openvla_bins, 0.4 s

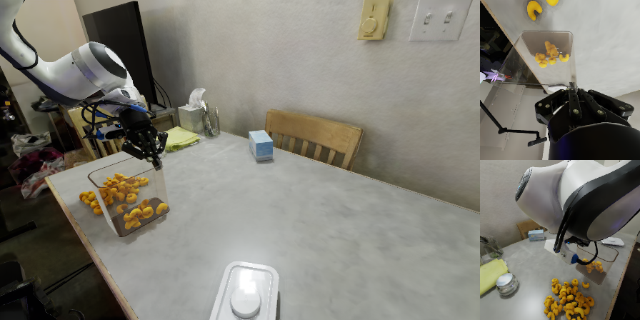R -220 13 631, 49 86 -13, 70 -30 65, 3. Camera 440, -4 -88 -46

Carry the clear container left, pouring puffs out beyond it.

128 128 128 128 128 128 1
